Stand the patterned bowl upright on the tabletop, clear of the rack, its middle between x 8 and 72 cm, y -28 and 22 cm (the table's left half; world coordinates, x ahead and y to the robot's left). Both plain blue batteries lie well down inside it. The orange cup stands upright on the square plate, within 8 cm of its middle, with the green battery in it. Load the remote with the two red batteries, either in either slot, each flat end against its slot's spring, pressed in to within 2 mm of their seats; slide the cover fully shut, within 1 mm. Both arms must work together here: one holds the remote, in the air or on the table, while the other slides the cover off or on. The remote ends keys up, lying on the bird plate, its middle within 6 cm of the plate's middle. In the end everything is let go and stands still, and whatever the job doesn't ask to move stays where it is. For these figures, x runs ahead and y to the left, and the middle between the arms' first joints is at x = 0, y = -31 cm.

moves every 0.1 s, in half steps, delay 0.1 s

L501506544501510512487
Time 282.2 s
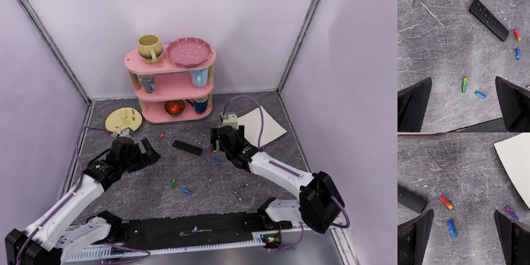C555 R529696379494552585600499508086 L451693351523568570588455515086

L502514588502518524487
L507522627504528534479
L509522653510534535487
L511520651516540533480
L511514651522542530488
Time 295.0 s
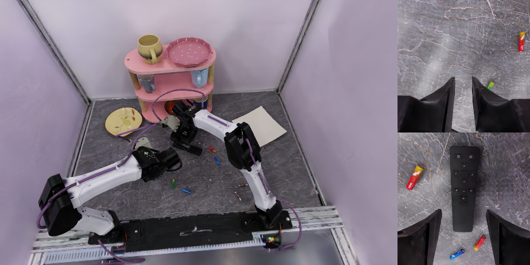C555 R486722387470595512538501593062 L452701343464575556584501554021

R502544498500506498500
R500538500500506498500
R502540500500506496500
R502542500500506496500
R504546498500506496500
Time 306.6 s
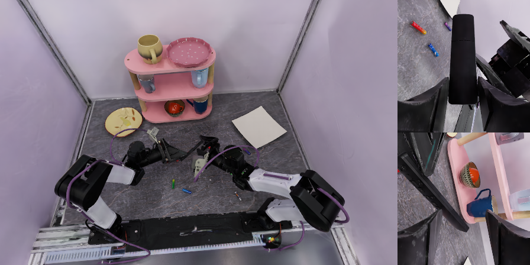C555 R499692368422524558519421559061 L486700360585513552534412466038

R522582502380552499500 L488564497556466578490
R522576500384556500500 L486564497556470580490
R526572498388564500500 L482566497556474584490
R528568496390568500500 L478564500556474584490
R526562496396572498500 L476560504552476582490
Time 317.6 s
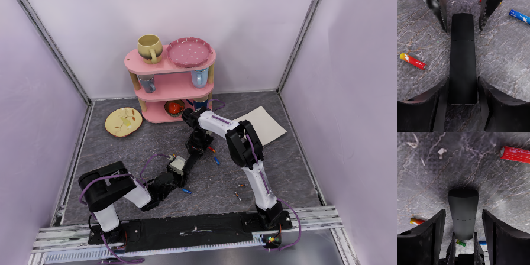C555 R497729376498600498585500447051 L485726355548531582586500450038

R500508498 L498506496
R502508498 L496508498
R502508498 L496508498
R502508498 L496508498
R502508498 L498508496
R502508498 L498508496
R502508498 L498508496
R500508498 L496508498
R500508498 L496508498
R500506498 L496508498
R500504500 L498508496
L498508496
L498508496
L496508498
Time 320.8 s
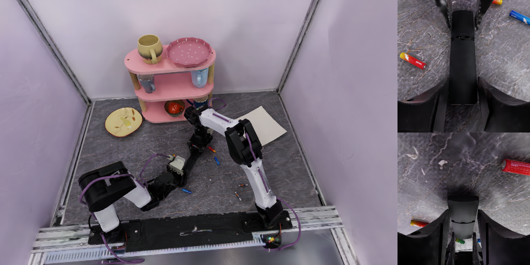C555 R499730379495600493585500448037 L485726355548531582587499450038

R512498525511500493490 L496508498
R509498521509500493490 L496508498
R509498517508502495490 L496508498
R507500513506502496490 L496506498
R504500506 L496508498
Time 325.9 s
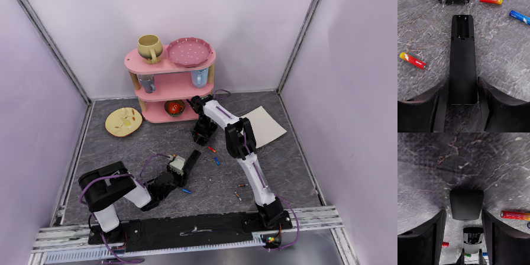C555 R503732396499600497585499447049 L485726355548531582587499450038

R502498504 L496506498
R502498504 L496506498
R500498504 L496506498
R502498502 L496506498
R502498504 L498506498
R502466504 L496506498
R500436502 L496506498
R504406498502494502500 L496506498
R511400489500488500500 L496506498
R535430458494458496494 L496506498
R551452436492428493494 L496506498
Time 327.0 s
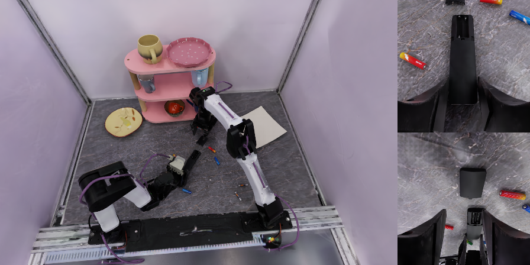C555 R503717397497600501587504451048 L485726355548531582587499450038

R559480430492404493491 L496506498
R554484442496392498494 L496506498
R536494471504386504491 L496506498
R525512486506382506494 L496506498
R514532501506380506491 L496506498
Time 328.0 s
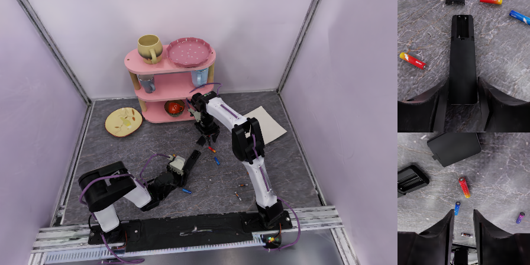C555 R515719388501600498578501562025 L485726355548531582587499450038

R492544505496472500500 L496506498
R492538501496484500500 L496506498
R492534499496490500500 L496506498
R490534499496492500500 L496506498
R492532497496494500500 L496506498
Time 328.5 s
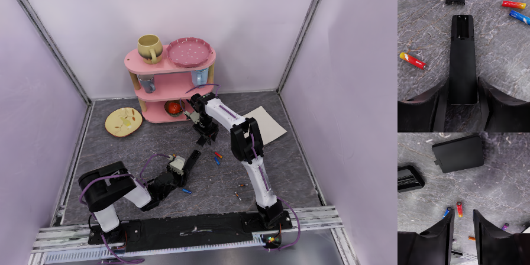C555 R515721389501600498571501570025 L485726355548531582587499450038

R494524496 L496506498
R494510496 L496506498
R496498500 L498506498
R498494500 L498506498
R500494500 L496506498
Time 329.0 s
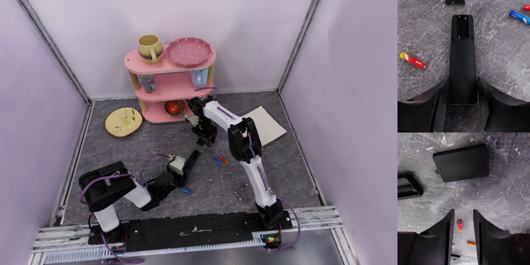C555 R515725389502600497570501572025 L485726355548531582587499450038

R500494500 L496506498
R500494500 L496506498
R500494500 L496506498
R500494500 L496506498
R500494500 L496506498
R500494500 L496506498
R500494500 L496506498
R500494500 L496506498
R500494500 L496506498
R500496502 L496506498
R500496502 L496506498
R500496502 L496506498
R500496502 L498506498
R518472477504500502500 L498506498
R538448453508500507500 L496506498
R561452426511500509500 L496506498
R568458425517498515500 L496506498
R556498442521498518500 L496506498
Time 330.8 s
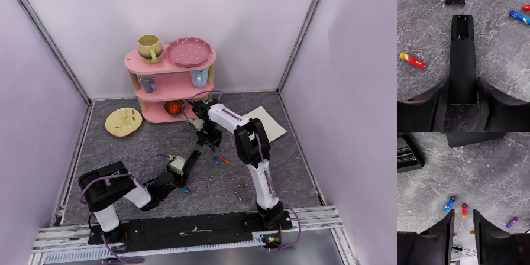C555 R523719376502600497569501572025 L485726355548531582587499450038

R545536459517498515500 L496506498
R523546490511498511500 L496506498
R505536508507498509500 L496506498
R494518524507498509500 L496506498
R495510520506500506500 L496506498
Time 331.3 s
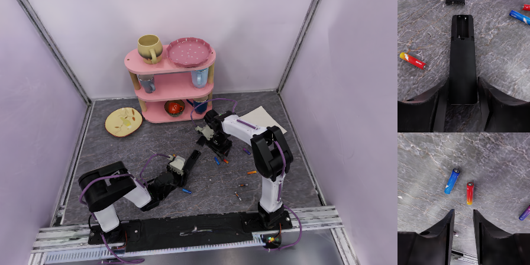C555 R528722369496600503569500573025 L485726355548531582587499450038

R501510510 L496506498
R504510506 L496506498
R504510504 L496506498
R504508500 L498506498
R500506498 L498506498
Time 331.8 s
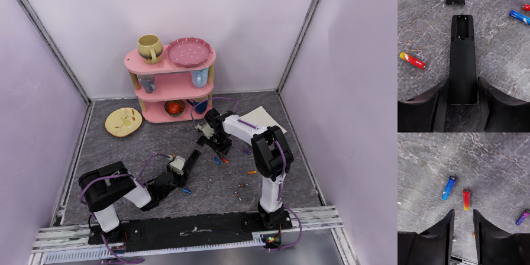C555 R528723371495600505569500572025 L485726355548531582587499450038

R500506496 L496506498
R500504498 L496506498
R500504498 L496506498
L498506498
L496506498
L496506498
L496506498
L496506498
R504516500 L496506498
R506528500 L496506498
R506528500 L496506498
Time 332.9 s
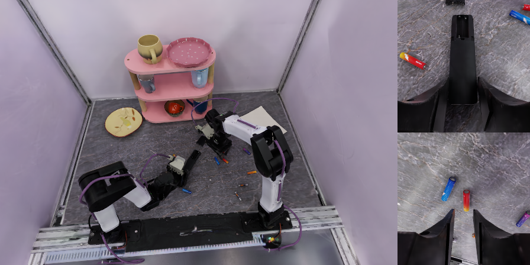C555 R529724370495600504569500572025 L485726355548531582587499450038

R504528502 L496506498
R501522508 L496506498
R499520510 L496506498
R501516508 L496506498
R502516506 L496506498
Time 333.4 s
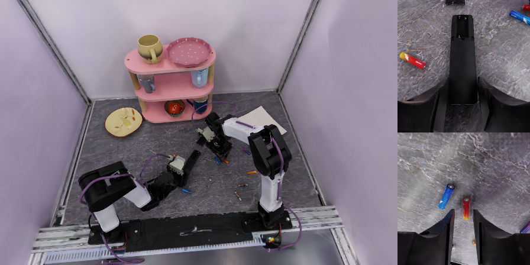C555 R529729370495600504569501572025 L485726355548531582587499450038

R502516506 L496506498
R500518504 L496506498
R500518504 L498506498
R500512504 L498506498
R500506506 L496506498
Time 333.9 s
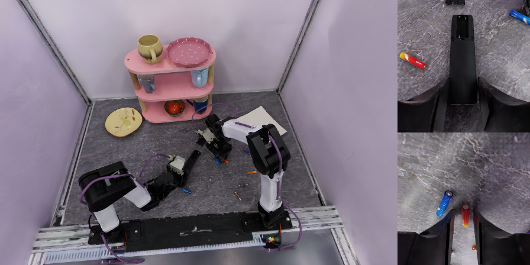C555 R529732370495600504569501572025 L485726355548531582587499450038

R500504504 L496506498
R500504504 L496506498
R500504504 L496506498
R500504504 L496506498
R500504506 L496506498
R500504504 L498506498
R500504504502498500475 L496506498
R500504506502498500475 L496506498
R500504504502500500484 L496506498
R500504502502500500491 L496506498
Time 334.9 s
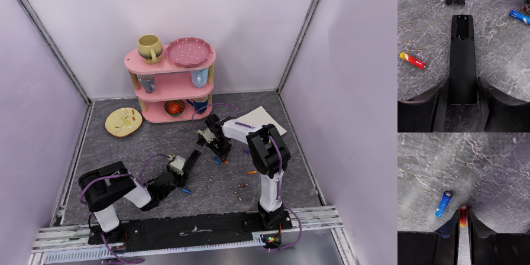C555 R529732370495600504569500573009 L485726355548531582587499450038

R500504502502500500491 L496506498
R500504502502500500491 L496506498
R500474502 L496506498
R500444502 L496506498
R498414502 L496506498
R496384506502502500491 L496506498
R471376516508532499491 L496506498
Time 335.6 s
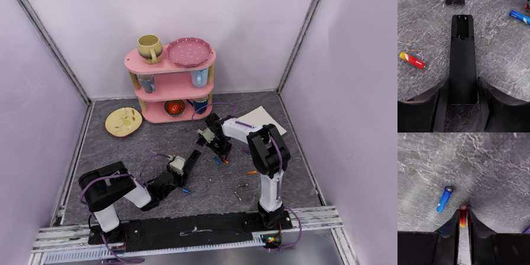C555 R529727371496600502569501573009 L485726355548531582587499450038

R453382517510562495491 L496506498
R439408514511590493491 L496506498
R431434507509604489491 L496506498
R434468503507612488491 L496506498
R437484507511616487491 L496506498
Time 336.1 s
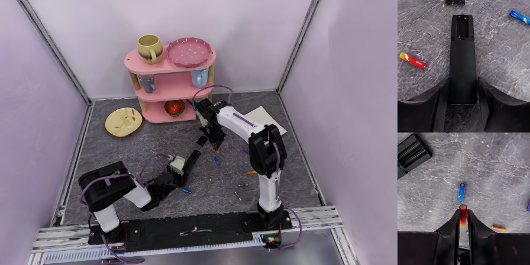C555 R516712376498600510592498539009 L485726355548531582587499450038

R437492511519618489491 L496506498
R434494519527620492491 L496506498
R434504523530616496491 L496506498
R436512527534614500491 L496506498
R452524527532592500491 L496506498
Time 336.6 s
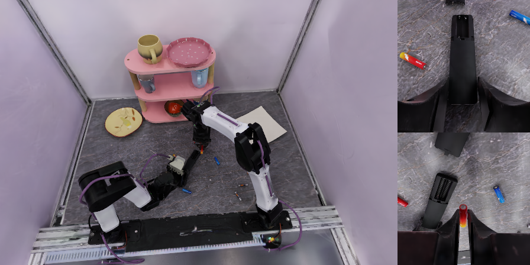C555 R503716378509598515597495476009 L485726355548531582587499450038

R466528526528572500491 L496506498
R480530525524546500491 L498506498
R490534521520530497491 L498506498
R499526514514516495491 L498506498
R501514510512510495491 L496506498
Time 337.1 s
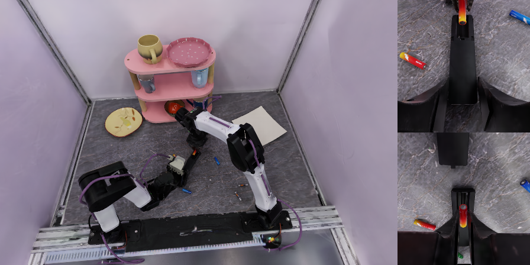C555 R499723380513597519586498449009 L485726355548531582587499450038

R499502510510506495491 L496506498
R501496508510504495491 L496506498
R502494506511502493491 L496506498
R504494506509502493491 L496506498
R504494504509502493491 L496506498
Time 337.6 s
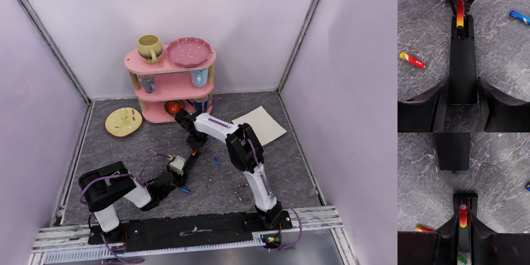C555 R498724380514597521585499447009 L485726355547531582587499450038

R504494502504502496491 L496506498
R504496502 L496506498
R502496500 L496506498
R502496500 L496506498
L496506498
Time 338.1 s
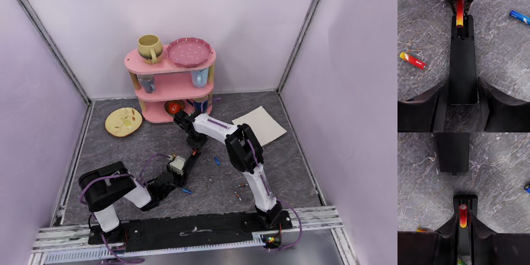C555 R499724381516596524584499446009 L485726355547531582587499450038

L496506498
L496506498
L496506498
L496506498
L496506498
L496506498
L496506498
L498506498
L498506498
L496506498
L496506498
L496506498
L496506498
R498506498 L496506498
R498512496 L496506498
R498516496 L496506498
R500516496 L496506498
R500516494 L496506498
R500514494 L496506498
R500516494 L496506498
R500520494 L496506498
R502526494 L496506498
R502530494 L496506498
R500532494 L496506498
R500526496 L498506498
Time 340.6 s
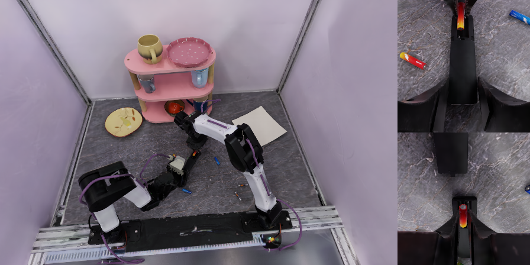C555 R499726381516596523584499446009 L485726355547531582587499450038

R498520498 L498506498
R498516496 L496506498
R500516496 L496506498
R500516496 L496506498
R500516494 L496506498
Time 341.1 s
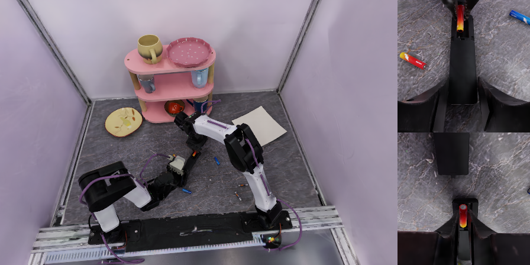C555 R499727381516596524584499446009 L485726355547531582587499450038

R500514494 L496506498
R500512496 L496506498
R500508496 L496506498
R500506496 L496506498
R502506496 L496506498
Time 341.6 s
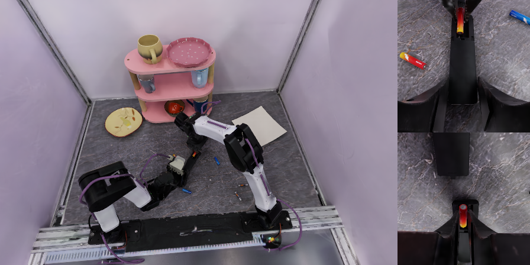C555 R499728381515596524584500446009 L485726355547531582587499450038

R502504496 L496506498
R502504496 L496506498
R502504496 L496506498
R502504496 L496506498
R502504496 L498506498
R502504496 L498506498
R502504498 L496506498
R500504498 L496506498
L496506498
L496506498
L496506498
L496506498
R500504498500500498514 L498506498
R500502498500500498509 L496506498
R500502498500500498508 L496506498
L496506498
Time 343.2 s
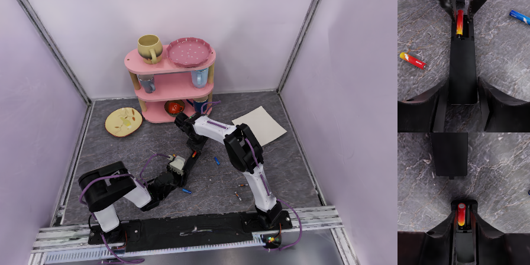C555 R499728381516596524584499446018 L485726355548531582587499450038

L496506498
L496506498
R500472500 L496506498
R498440500 L496506498
R498410500 L498506498
R498382502 L496506498
R498364506500490504500 L496506498
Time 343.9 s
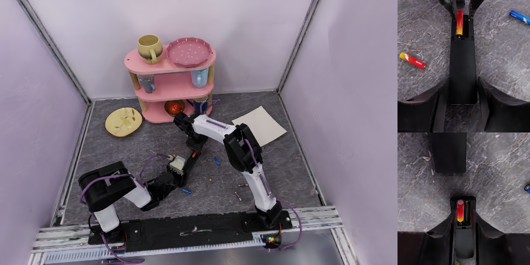C555 R498723380518596522585497447018 L485726355548531582587499450038

R502360502496480502500 L496506498
R506392496482452499500 L496506498
R515428493470428494500 L496506498
R525472484463410491500 L496506498
R532492480458400493500 L496506498
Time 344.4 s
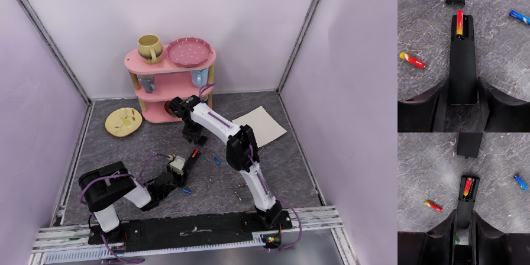C555 R495709381513598518596493472018 L485726355548531582587499450038

R535488483462396501500 L496506498
R527472494465394510500 L496506498
R524472496471392518500 L496506498
R524478496472392524500 L496506498
R529488492474390526500 L496506498
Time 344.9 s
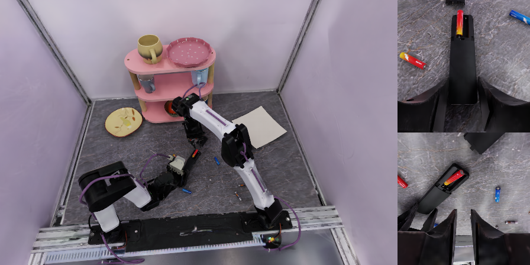C555 R500713378508600499594493533018 L485726355548531582587499450038

R531492494476390530500 L496506498
R522484506481390537500 L496506498
R509474515485392545500 L496506498
R498468522490392551500 L496506498
R496470522492394554500 L498506498
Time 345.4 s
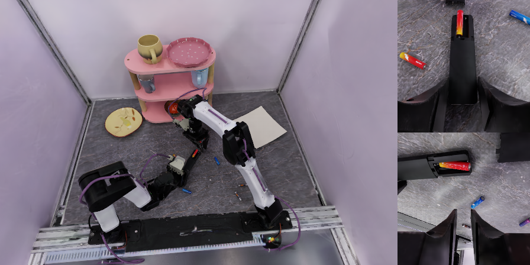C555 R505717376500598482557515581018 L485726355548531582587499450038

R492472522494394556500 L496506498
R492474522494394558500 L496506498
R488476521498396562500 L496506498
R484476523499398564500 L496506498
R476470522503400570500 L498506498
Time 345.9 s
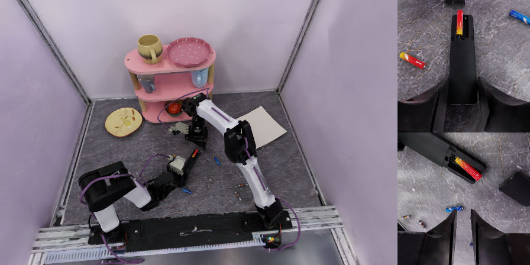C555 R505718379487595472495528596018 L485726355548531582587499450038

R470468520505402573500 L496506498
R466466520509408573500 L496506498
R465464517511416573500 L496506498
R471472514513424569500 L496506498
R475480512513432567500 L498506498
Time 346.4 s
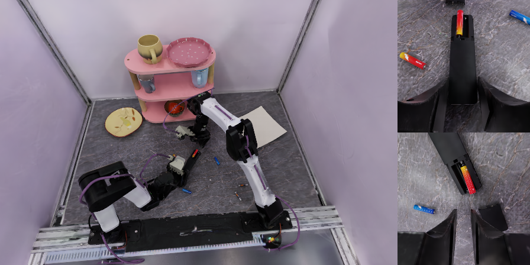C555 R501719382473589462439515578018 L485726355548531582587499450038

R481500507508452551500 L496506498
R483514507507468541500 L496506498
R481502511508484531500 L496506498
R483488513508492525500 L496506498
R485472515507498521500 L496506498
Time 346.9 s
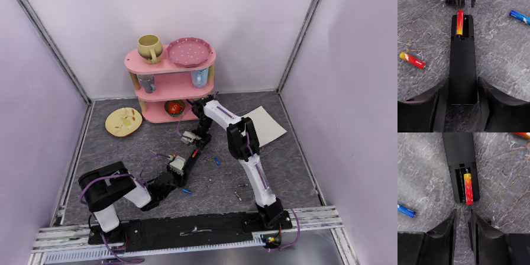C555 R501726381469584456422504563018 L485726355548531582587499450038

R487468513505502518500 L496506498
R489480509503502516500 L496506498
R489494509503504514500 L496506498
R493496508503504512500 L496506498
R493488510503504510500 L496506498
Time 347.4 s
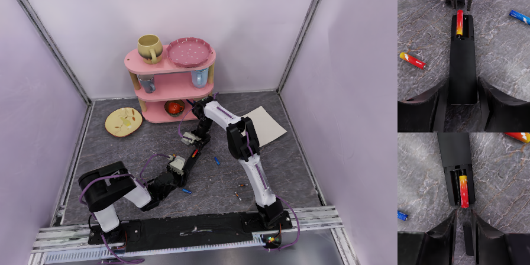C555 R500728381467583456421501562018 L485726355548531582587499450038

R493478512505504510500 L498506498
R493472512505504510500 L496506498
R495472510503504510500 L496506498
R495472508503504510500 L496506498
R497472508503502508500 L498506498
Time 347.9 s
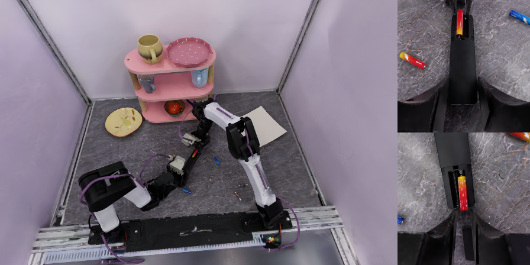C555 R499729382465583457422500562018 L485726355548531582587499450038

R498474506504502506500 L498506498
R496474504504500504500 L496506498
R496478504 L496506498
R498484502 L496506498
R498492500 L496506498
